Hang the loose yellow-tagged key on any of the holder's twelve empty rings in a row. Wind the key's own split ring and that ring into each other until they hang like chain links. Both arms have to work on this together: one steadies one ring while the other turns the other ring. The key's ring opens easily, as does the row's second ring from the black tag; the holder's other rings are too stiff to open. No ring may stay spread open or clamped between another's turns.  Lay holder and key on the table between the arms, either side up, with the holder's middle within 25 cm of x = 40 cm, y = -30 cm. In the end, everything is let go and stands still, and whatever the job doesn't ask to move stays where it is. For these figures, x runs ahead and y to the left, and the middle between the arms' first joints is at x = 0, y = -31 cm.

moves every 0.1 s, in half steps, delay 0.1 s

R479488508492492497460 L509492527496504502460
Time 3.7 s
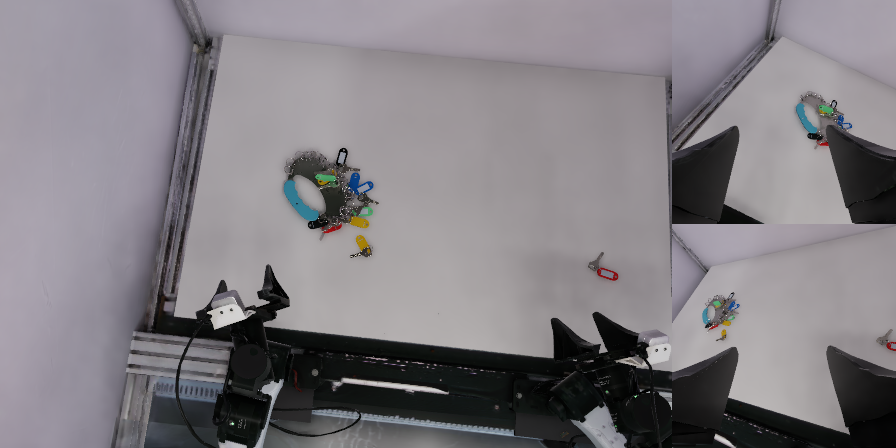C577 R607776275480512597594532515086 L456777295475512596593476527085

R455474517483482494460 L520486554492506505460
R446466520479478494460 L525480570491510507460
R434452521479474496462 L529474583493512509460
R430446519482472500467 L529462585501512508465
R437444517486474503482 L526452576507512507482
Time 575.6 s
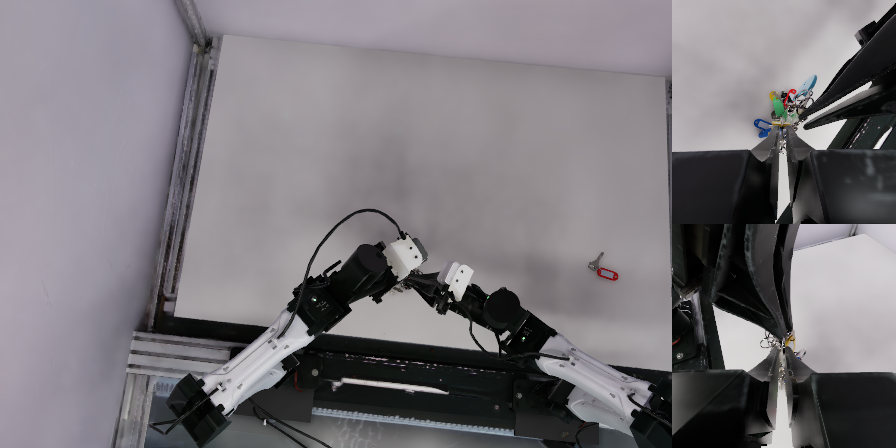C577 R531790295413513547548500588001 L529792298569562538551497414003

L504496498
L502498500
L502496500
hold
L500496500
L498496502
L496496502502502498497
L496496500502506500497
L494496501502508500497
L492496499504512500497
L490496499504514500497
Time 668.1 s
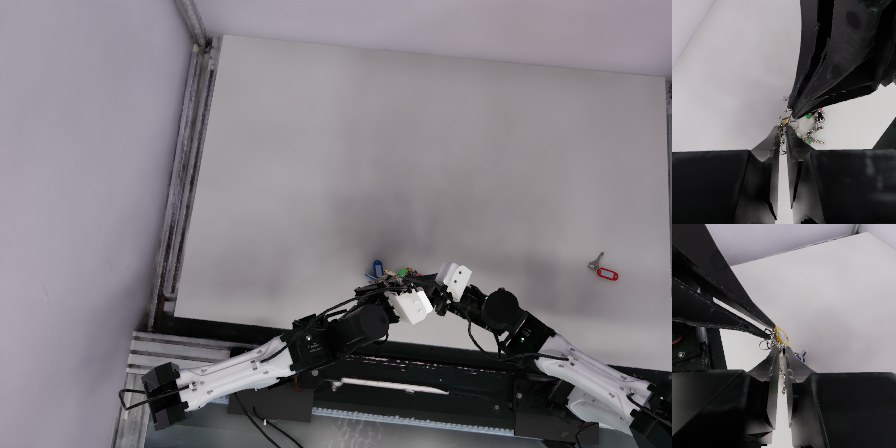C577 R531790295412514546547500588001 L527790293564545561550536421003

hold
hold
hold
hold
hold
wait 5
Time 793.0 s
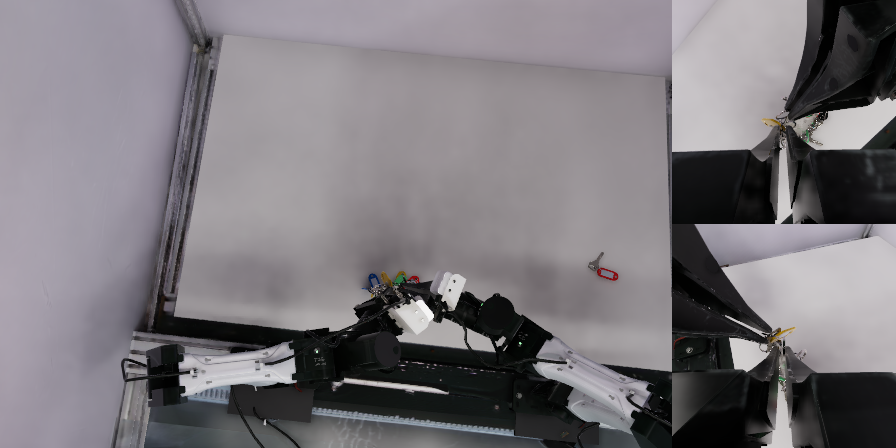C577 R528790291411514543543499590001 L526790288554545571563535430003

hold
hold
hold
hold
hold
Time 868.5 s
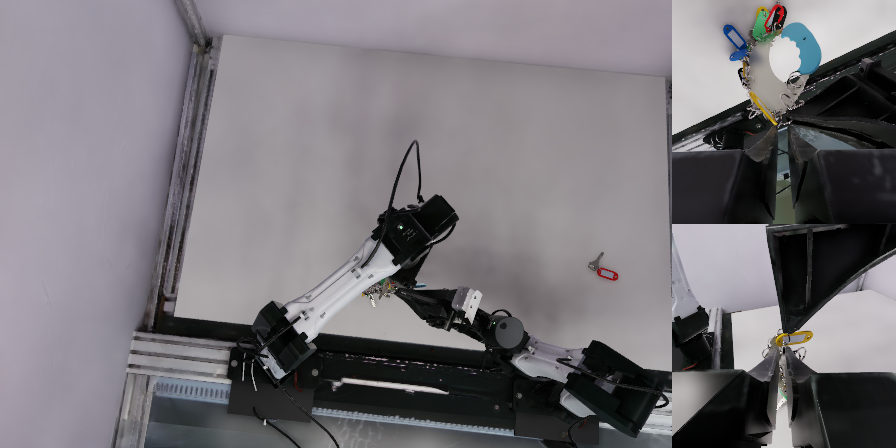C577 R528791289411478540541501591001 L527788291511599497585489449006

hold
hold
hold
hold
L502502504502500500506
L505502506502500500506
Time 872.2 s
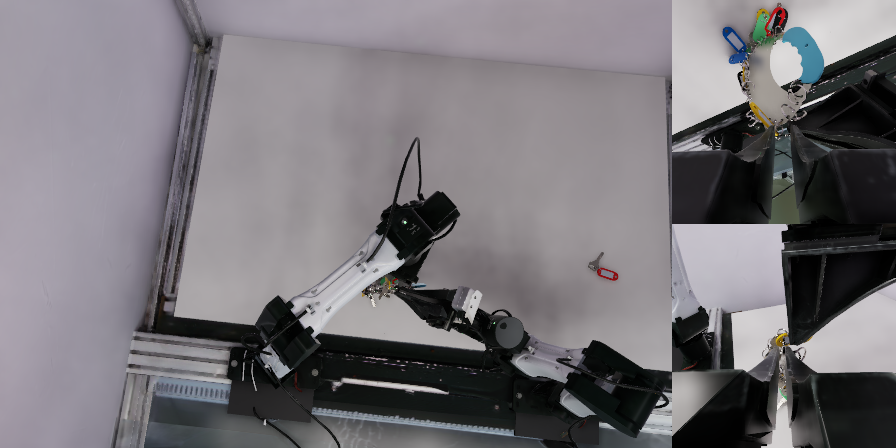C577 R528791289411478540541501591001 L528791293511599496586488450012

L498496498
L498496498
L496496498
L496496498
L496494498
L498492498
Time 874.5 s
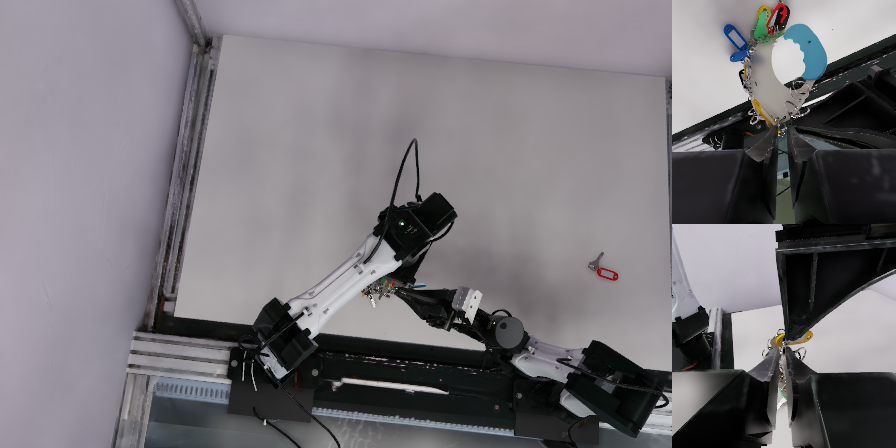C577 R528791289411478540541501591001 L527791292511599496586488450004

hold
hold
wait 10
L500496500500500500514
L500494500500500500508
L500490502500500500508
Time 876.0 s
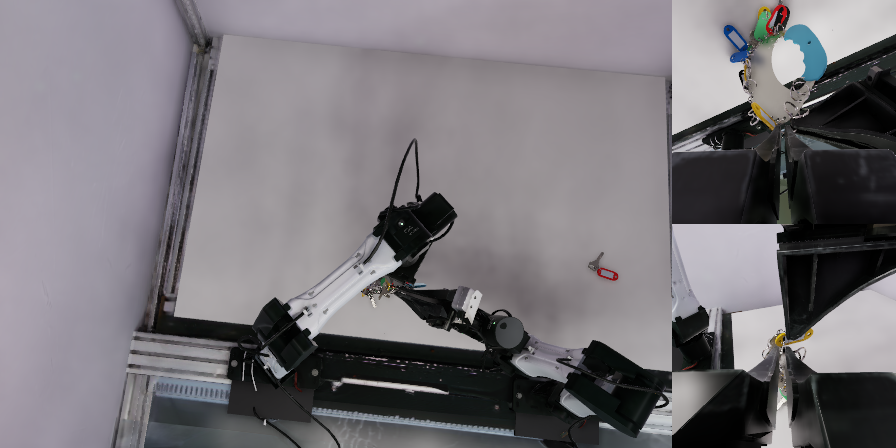C577 R528791289411478540541501591001 L527791292511599496586488450010

L500488502
L500484502
L500482504
L502482504502510498500
L504486502502520498500
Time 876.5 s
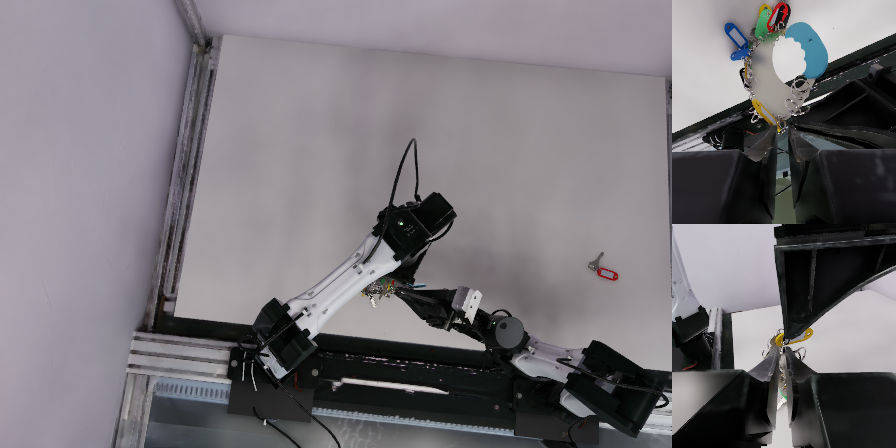C577 R528791289411478540541501591001 L527790292511599496586488450007

L504488500502528496500
L504488500502534496500
L506490499502536496500
L510488497501538494500
L512490495501540494500
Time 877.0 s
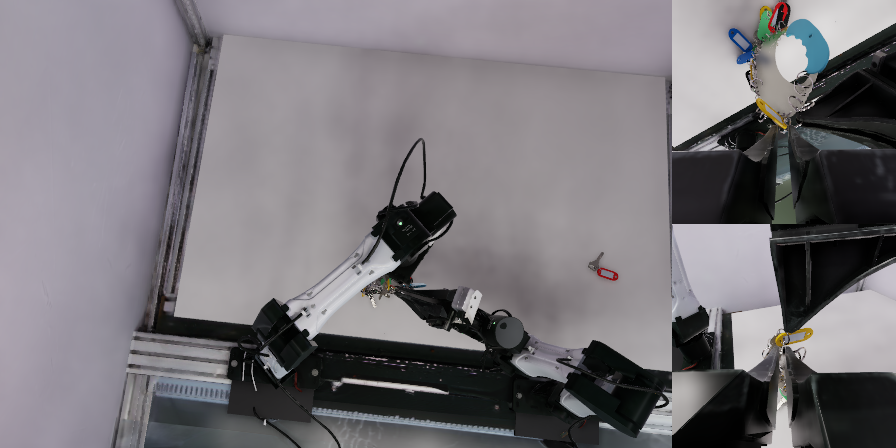C577 R528791289411478540541501591001 L525790293511599496578489438007

L511490493501540494500
L511490493499540492500
L513490491499540492500
L515488488499542492500
L515488488499542492500
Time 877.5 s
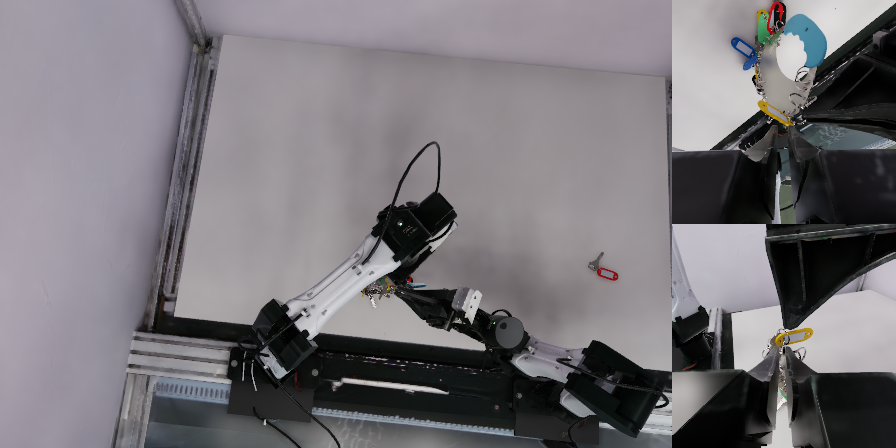C577 R528791289411478540541501591001 L524790293512599495566488426007

L515488486499542492500
L515488488499542490500
L513488489499540492500
L513488489499542490500
L513488489499532492500
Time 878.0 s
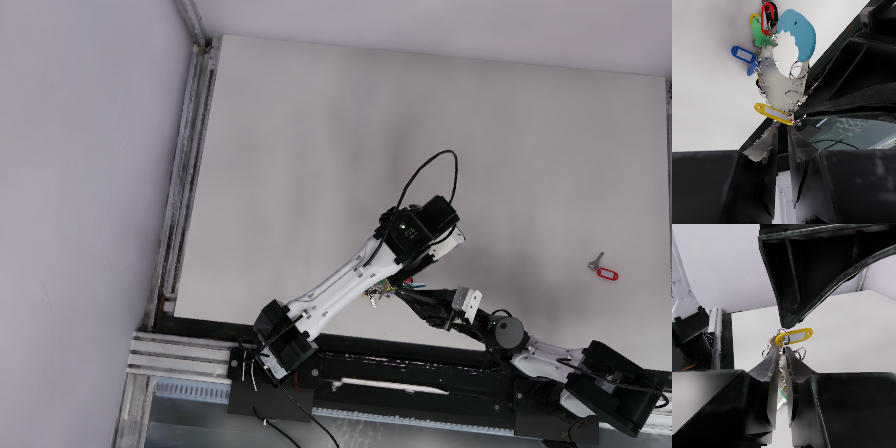C577 R528791289411478540541501591001 L524790292513599493548488413007

L513490489499524492500
L513492491499516494500
L513494491497512494500
L513494491497508494500
L513492491497508494500
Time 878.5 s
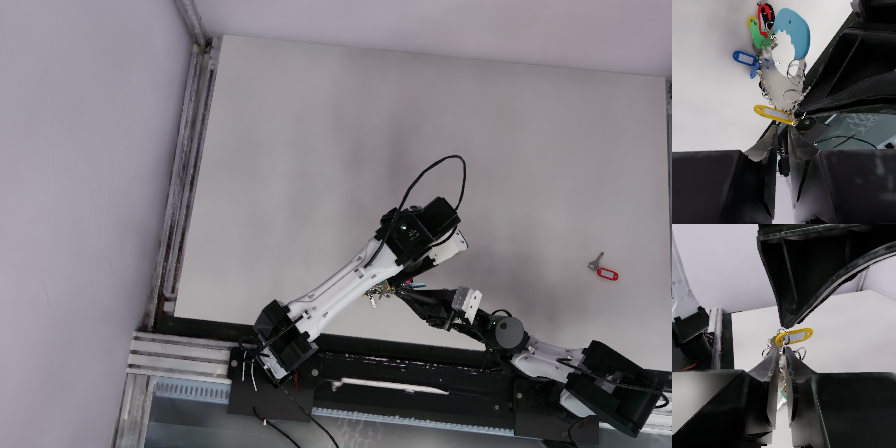C577 R528791289411478540541501591001 L524790292513599493541488410007

L513492489497508494500
L513492489497508494500
L513492489497508494500
L511494491497506494500
L510494495
L506494499
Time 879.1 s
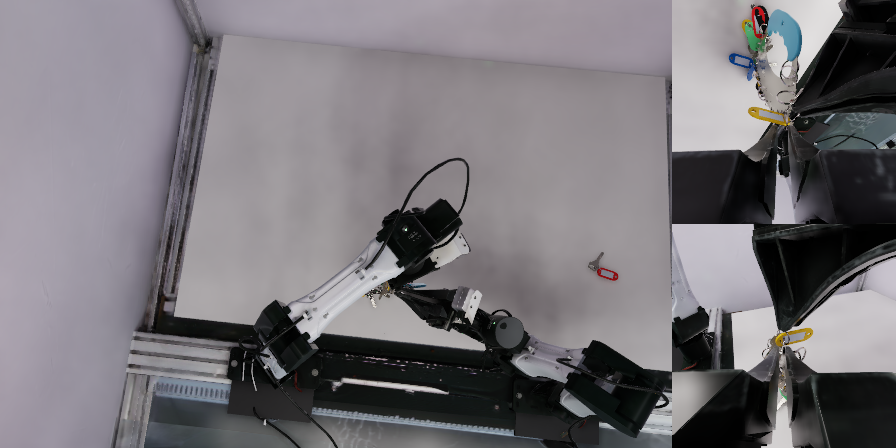C577 R528791289411478540541501591001 L525790291514599491539486409007

L504494502
L502496502
hold
hold
hold
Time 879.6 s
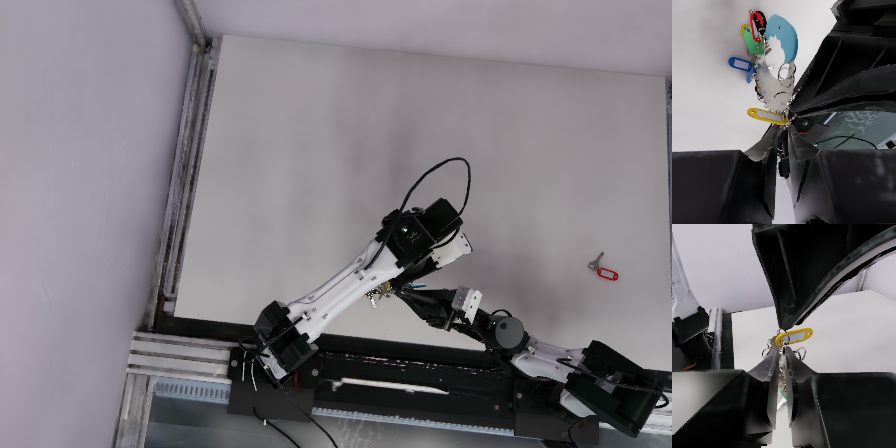C577 R528791289411478540541501591001 L526789291516598491538486409007

L498504498
L500504498
L500506498
L500508498
L500508498
L500510498
L500512498
L498512500
L498514500
L498514500
L498516500
L498516500
L498516500
L498516500
L498514500
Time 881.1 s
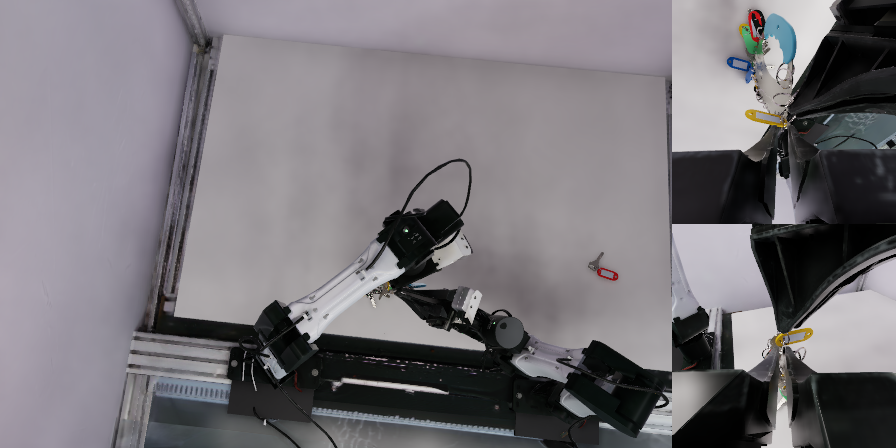C577 R528791289411478540541501591001 L526790291515598491537485408007

L498512500
L498508500
L498508500
L498506500
hold
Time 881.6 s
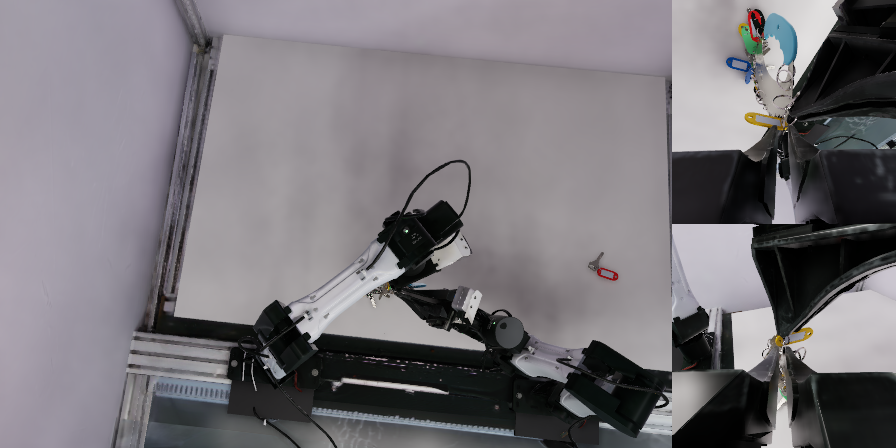C577 R528791289411478540541501591001 L526791290515598491537485408007

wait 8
L500502500
L502502500
hold
hold
hold
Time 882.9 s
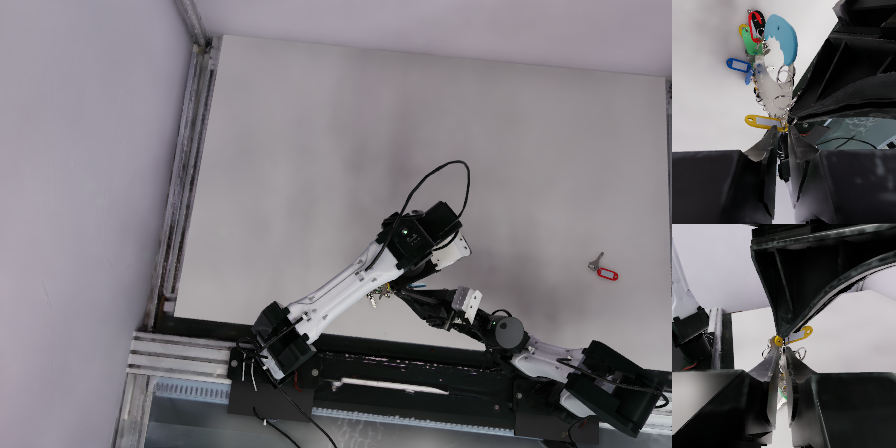C577 R528791289411478540541501591001 L526791290516598491538486409007

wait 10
L502502500500500500492
L502502500500500500492
hold
hold
hold
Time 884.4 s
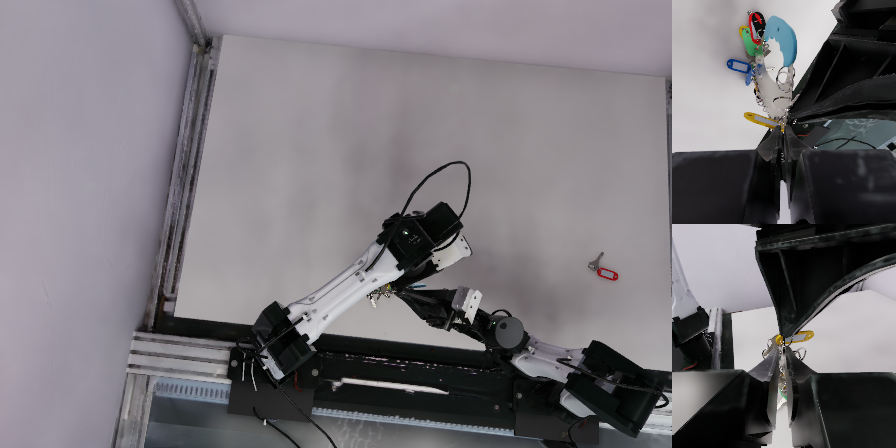C577 R528791289411478540541501591001 L526791290516598491538486409000

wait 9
L500498500
L500494500
L500492500
L500490500
L498486500
L498484500
L498482500500492500514
L498480502502482500505
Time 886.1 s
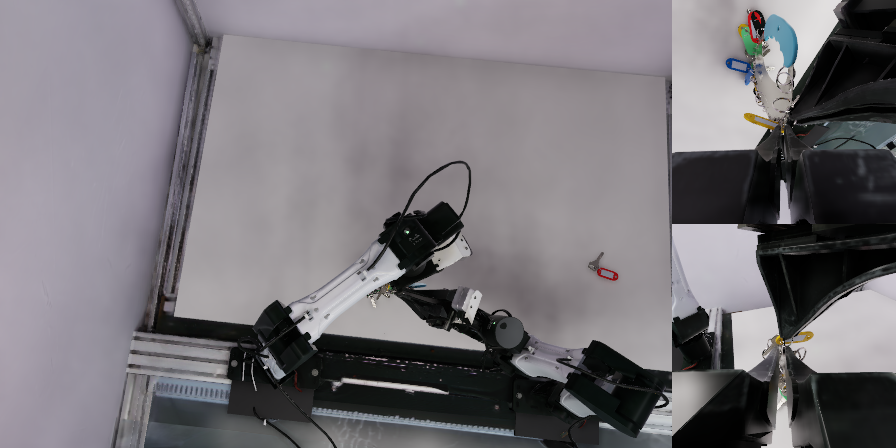C577 R528791289411478540541501591001 L526791290515598491538485409000

L498480502502474498507
L498480502502470498500
L498478502502468498507
L498478502504468498500
L496478504504466496506
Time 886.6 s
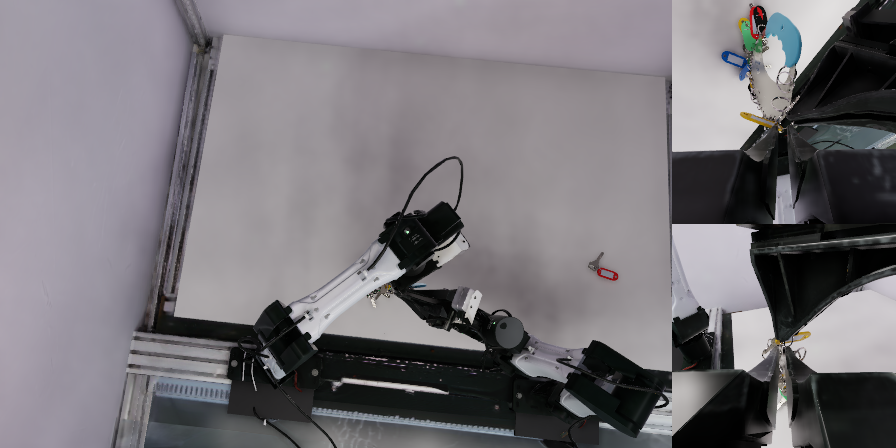C577 R528791289411478540541501591001 L527791290514599492552486416009

L496476504506466495500
L496476504505466493500
L495474507505466493500
L492476505505474493500
L492478505505482493500
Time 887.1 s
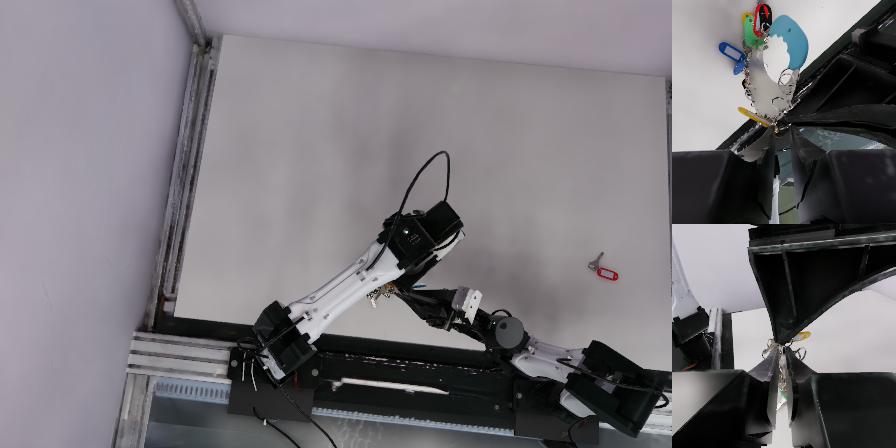C577 R528791289411478540541501591001 L527791290514599494565486425012

L492480505505490493500
L492482503505494493500
L492482503505496493500
L492480503505496493500
L494482503506496495500
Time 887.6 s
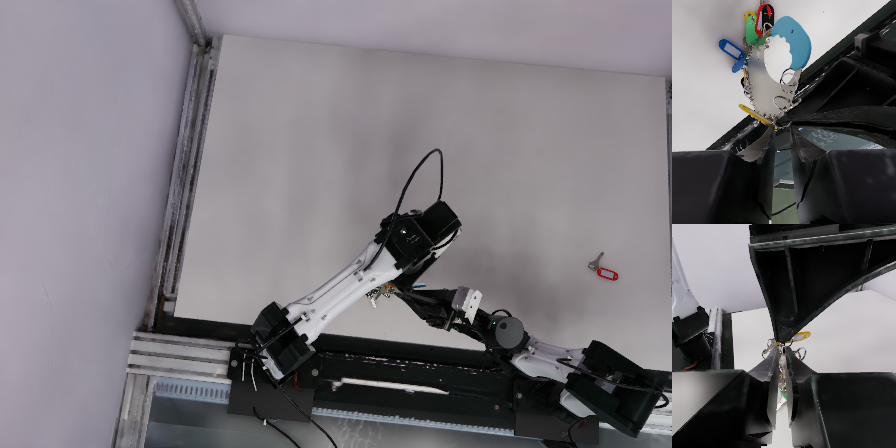C577 R528791289411478540541501591001 L527790290515599495569486429012

L496488502504498498500
L500496502
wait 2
L502500504500504498500
L503502506497508494500
L501504506495510492500
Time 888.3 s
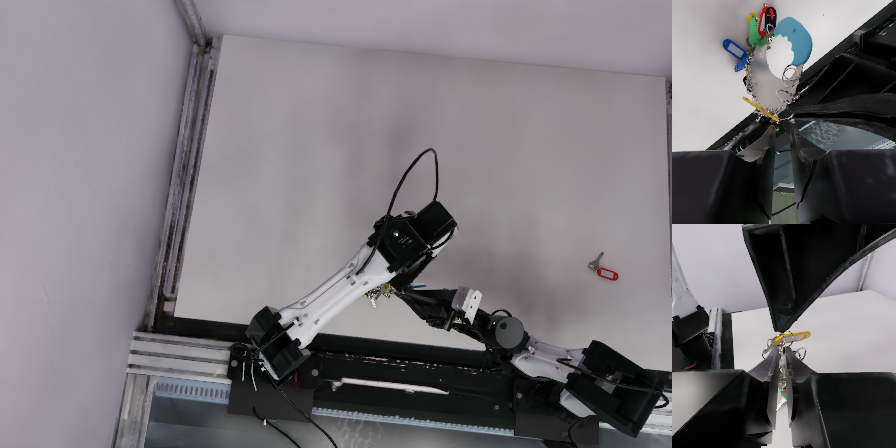C577 R528791289411478540541501591001 L526788290517599498569486429012

L503504506493514491500
L504506504493516489496
L506508499493520489500
L508508499491520489500
L506510497491520489500
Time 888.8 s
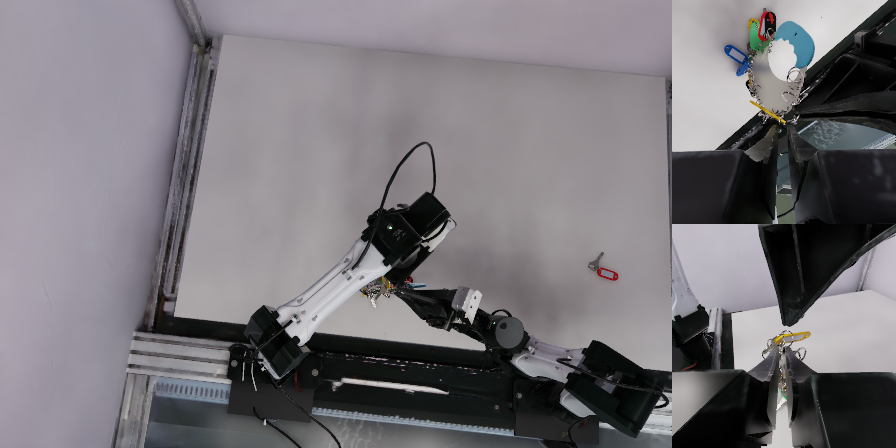C577 R528791289411478540541501591001 L526788292521598495566482427006

L506512497491520489500
L506514499489520489500
L508516497491518491500
L508516495491514493500
L509518491494512497500
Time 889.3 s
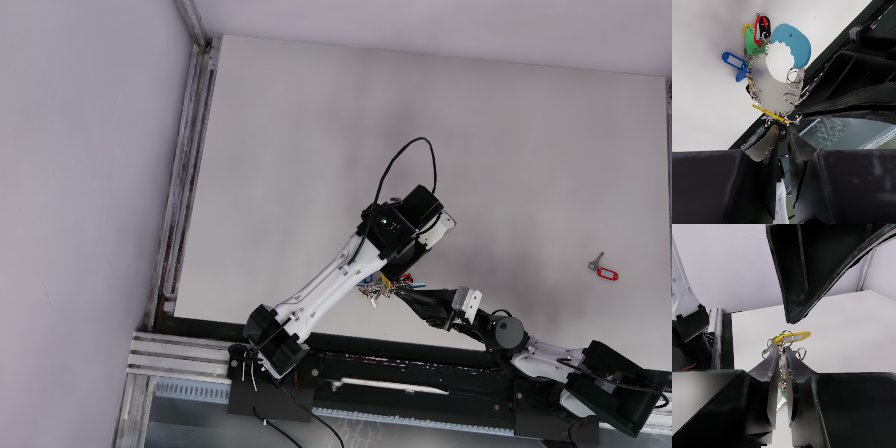C577 R528791289411478540541501591001 L525788294526596491560477423006

L509518491494508497500
L509518493494508499500
L509518491494508499500
L509516491494508497500
L509518491494508499500
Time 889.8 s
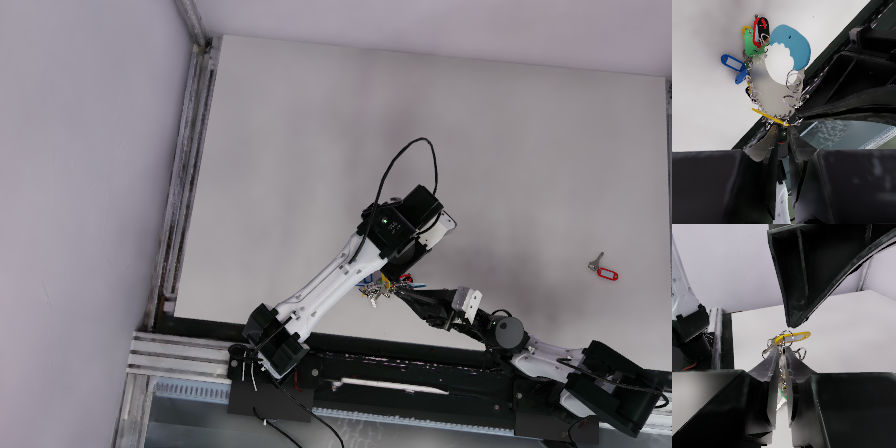C577 R528791289411478540541501591001 L526789294526596491559477423006

L509520491494508499500
L509518491496506498500
L509520491494506499500
L509518489494506499500
L509516491496506496500
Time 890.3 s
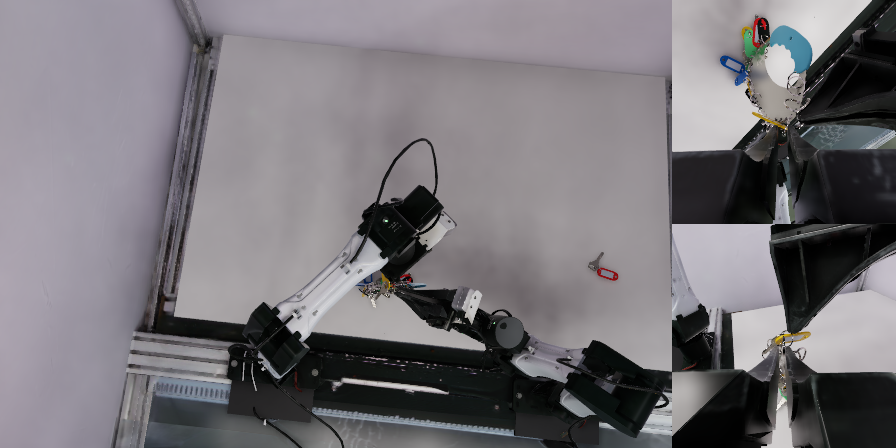C577 R528791289411478540541501591001 L526791294526596490559476423006

L511516489496506496500
L509514489496506496500
L509510489496506496500
L509506489496506496500
L507506487496506496500
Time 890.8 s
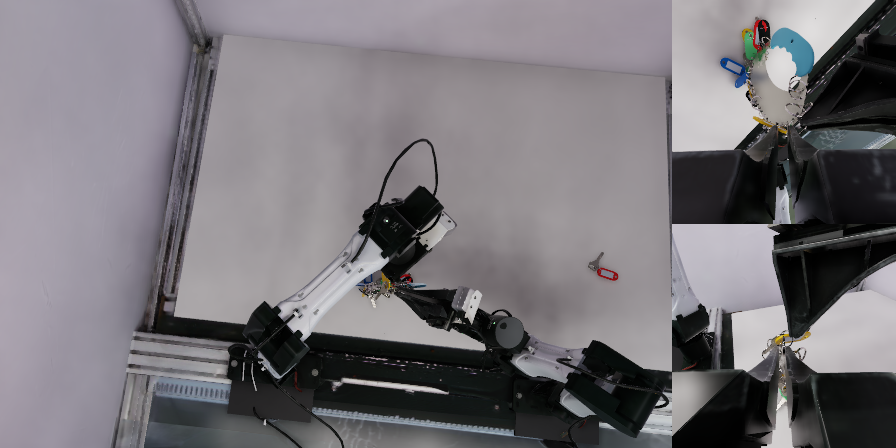C577 R528791289411478540541501591001 L526792294526596490559476423006

L507506487494506499500
L505506489496506498500
L505504491496506498500
L503504494
L502502496
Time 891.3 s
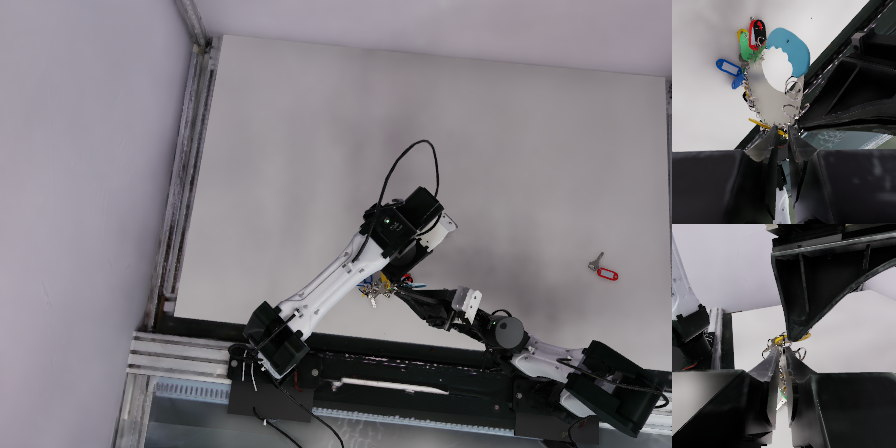C577 R528791289411478540541501591001 L527792293527596488558474422006

hold
hold
hold
hold
hold
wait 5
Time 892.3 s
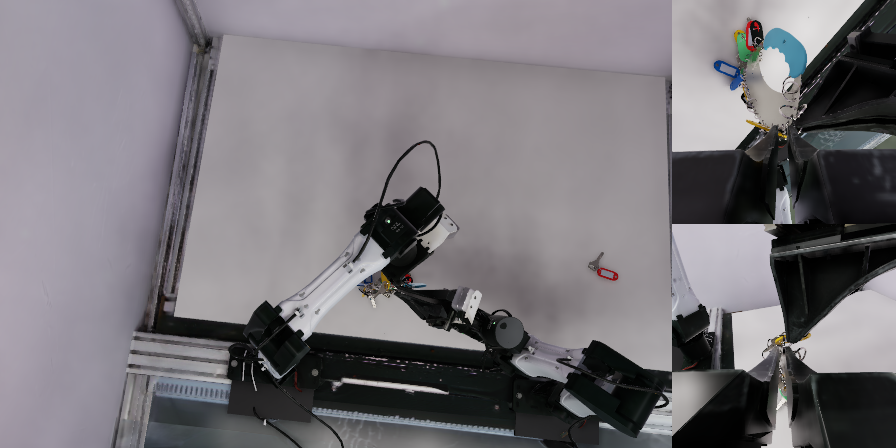C577 R528791289411478540541501591001 L527792293527595487556474422006

L498502500
hold
hold
L498502498
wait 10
L500500500502498500494
L500500500502498500494
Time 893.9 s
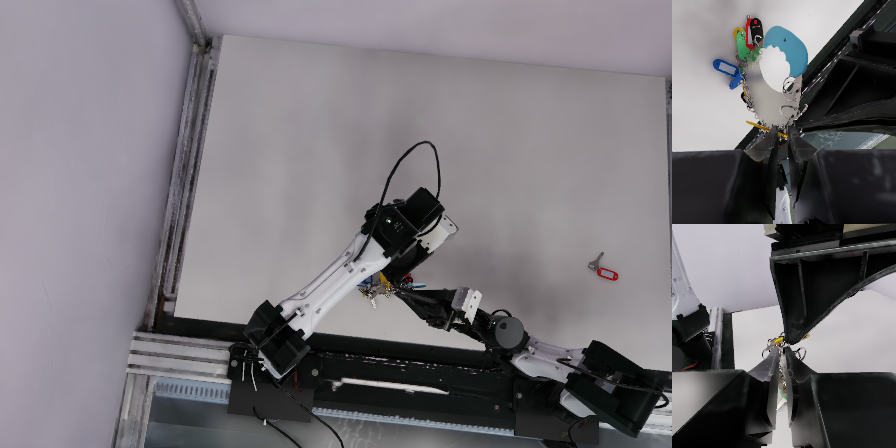C577 R528791289411478540541501591001 L527793292526596487556473422004

hold
hold
hold
hold
hold
hold
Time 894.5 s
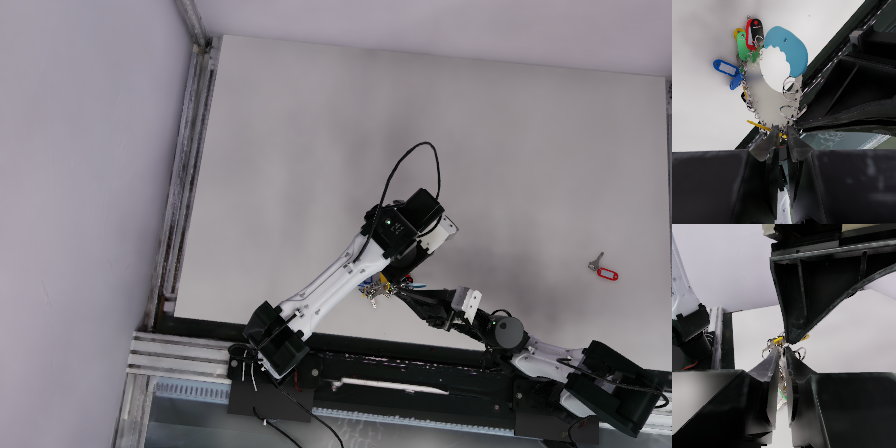C577 R528791289411478540541501591001 L527793292527596487557474422004

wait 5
L500498502
L498496502
L498494502
L498494502
L496492502
L496492504
L496490504
L496490504
L496488502
L496488502
L496486502
L496484502
L496484502
L496482502
L496482502
L496482502
L496484504
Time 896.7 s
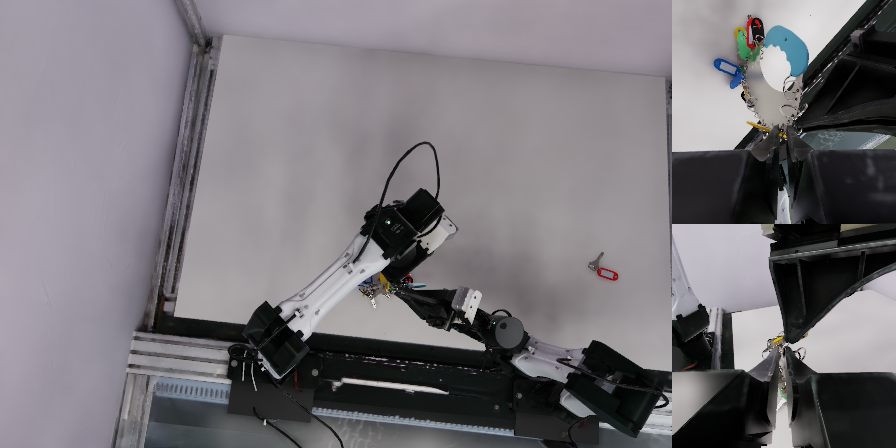C577 R528791289411478540541501591001 L527793292526596488557474422004

L496484502
L498488502
R500508500 L500494502
R500510500 L500498500
R500512500
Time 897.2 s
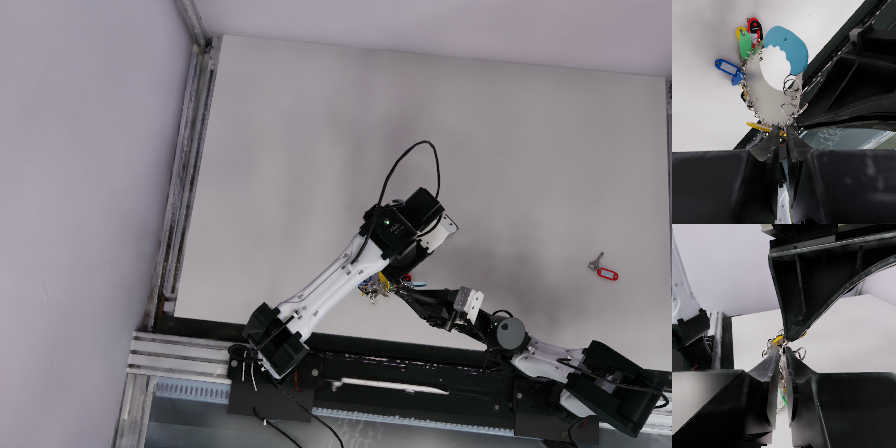C577 R528790289412475540541500591001 L526791292527596489557475422003

R498514498
R498514498
R498514498
R500514500
R500512500
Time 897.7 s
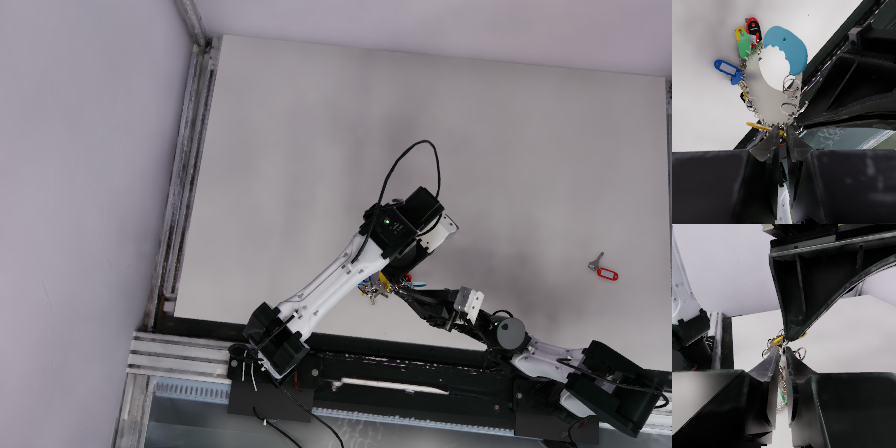C577 R528790289412475540541500591001 L526791292527596488557474422003

R498512500
R498510498
R498510498
R498510498
R500510500
R500510500
R500510500
R498510498
R498508498
R500508498
R500508500
R500508500
R500508500
R500508500
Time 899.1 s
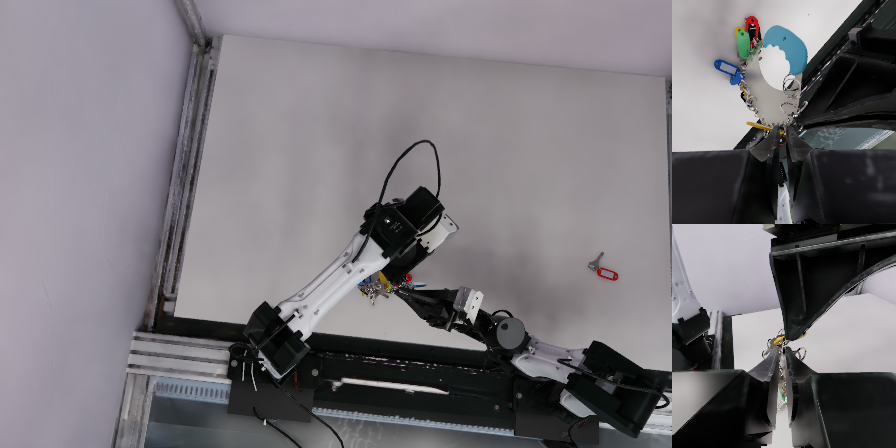C577 R528790289411476540541501591001 L526791292526596488557474422003

R500508500
R500508500 L500500502
R500508500 L500502502502498502497
R500506500 L502502502504498502497
R500506500 L502504504506498501497
R500506500 L504504504508498503497
R500506500 L505506506508496503497
R500506500 L505506506510494503497
R500506500 L503504506512492501497
L502502504514492499497
L502500504516492496497
L501496506518490496497
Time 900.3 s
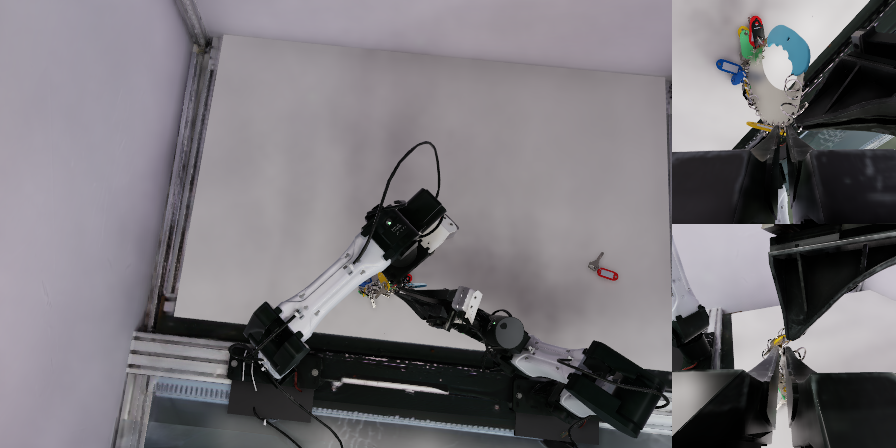C577 R528791289411478540541501591001 L527792293526596490559476423003

L503496506518490496497
L501496506518490496497
L501496506518492496497
L503496506517492494497
L503496506518492496497
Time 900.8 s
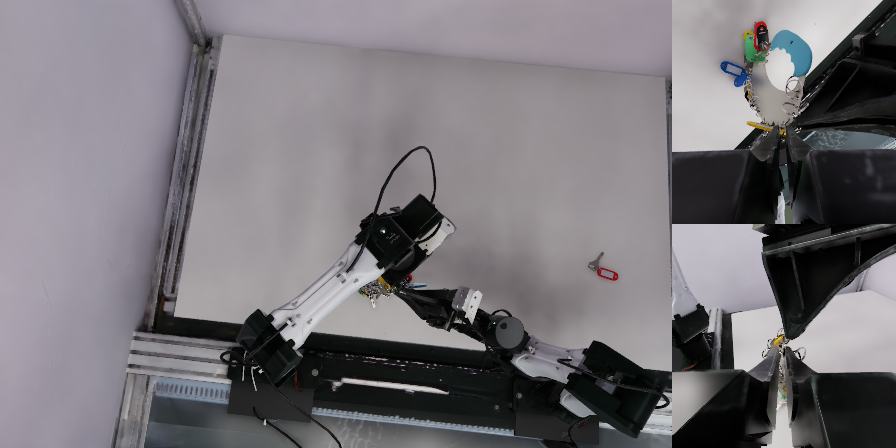C577 R528791289411478540541501591001 L526791293527596497561480424003

L503496506517490494497
L503496506518490496497
L503496506517490494497
L503494506517490494497
R500496500 L503494506519492494497
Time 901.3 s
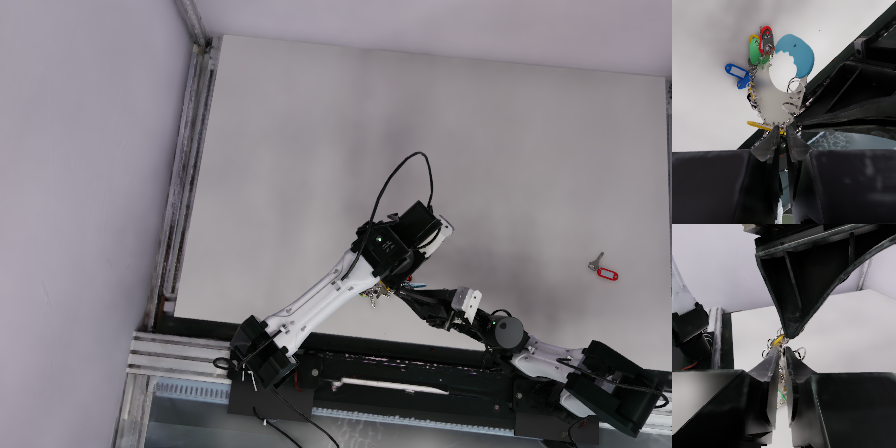C577 R528791289411478540541501591001 L526792293528596502564483425003

R500496500 L503494506519492494497
R500496500 L503494506519492494498
R500496500 L503494506517490494498
R500496500 L503494508517490494498
L505494508517490494498
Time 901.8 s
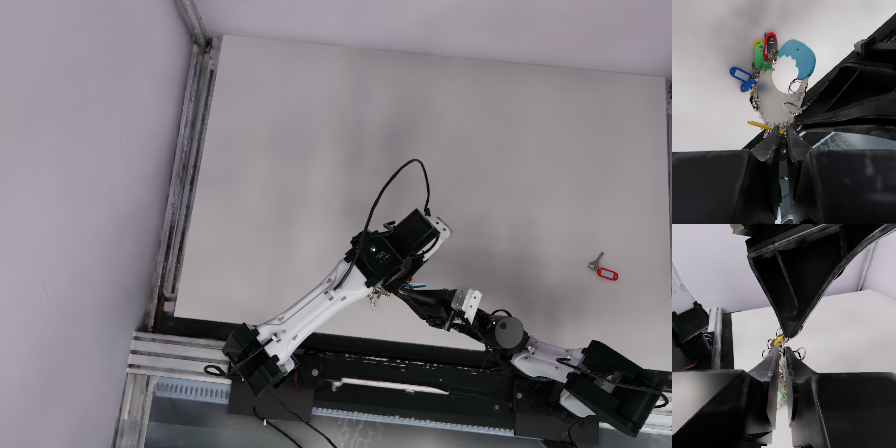C577 R528791289411478540541501591001 L526791292530595510566487426003

R500496500 L505494508517492494498
L505496508519492494498
R500496500 L505498508517492494498
R500496500 L505500508517490494498
R500496500 L505500508517490494498
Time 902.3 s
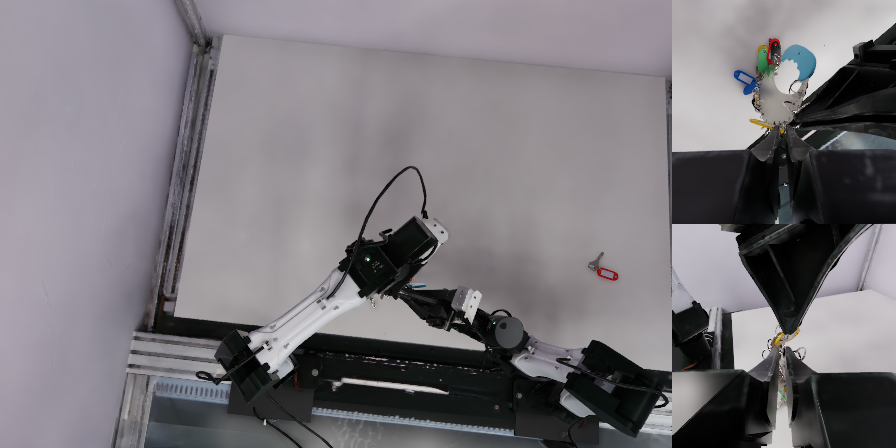C577 R528791289411478540541501591001 L526790292532593516567489427003

R500496500 L505500508517490494498
R500496500 L505500508517492494498
L505500508517492494498
L505500508517492494498
L509500509517492492500
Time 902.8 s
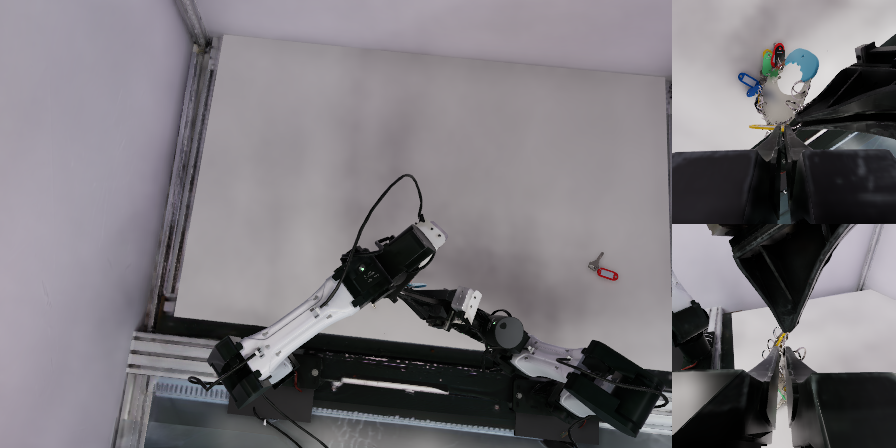C577 R528791289411478540541501591001 L525790292532592523569493428000

L513498511519492490500
L500500500500500500500
L500500500500500500500
hold
L509498505
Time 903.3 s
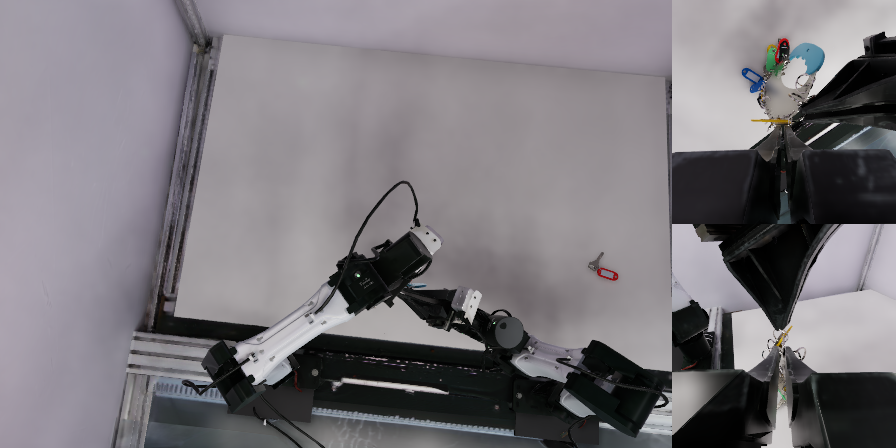C577 R528791289411478540541501591001 L523791291531592524570495429000

L513496507
L515496509504500496500
L515496509504500496500
L515494509504500496500
L513492509504500496500
L511490507504500496500
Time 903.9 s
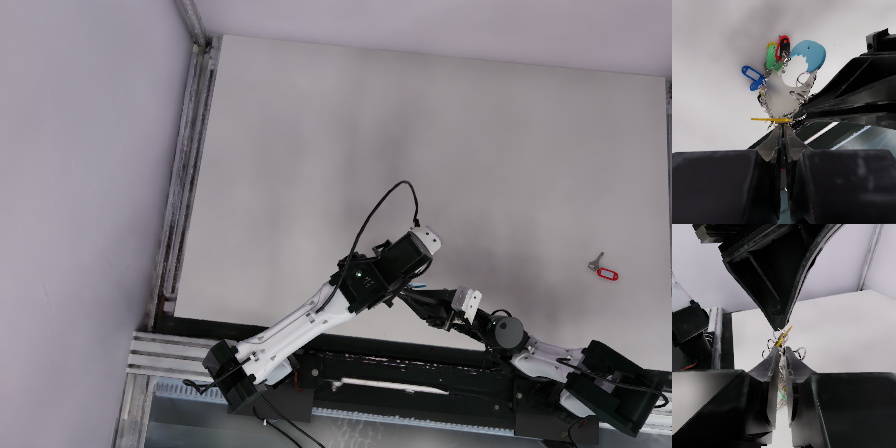C577 R528791289411478540541501591001 L523791291530592524570495429000

L508490503
L506492501502500498514
L506494497502500498508
L506498497502500500511
L506498495
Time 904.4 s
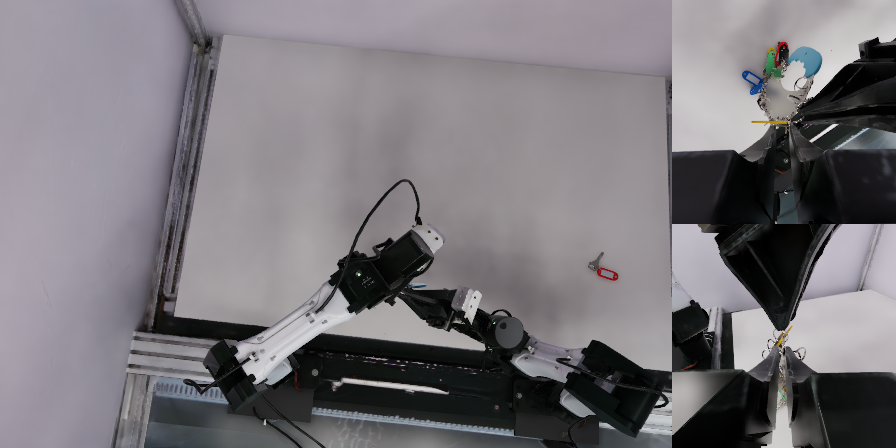C577 R528791289411478540541501591001 L524789292532591525570495429008

L506498495
L507498493
L506498495
L504500498
hold
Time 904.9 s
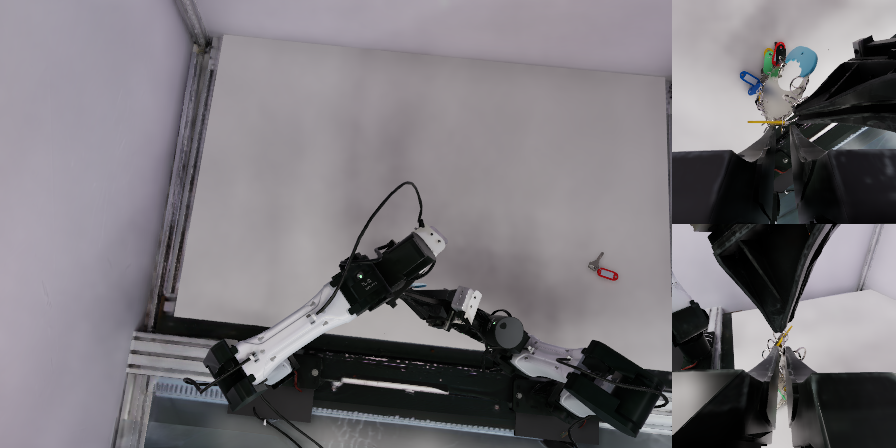C577 R528791289411478540541501591001 L525789291533591524569495427011

hold
hold
L500502500
L498502502
L496504502
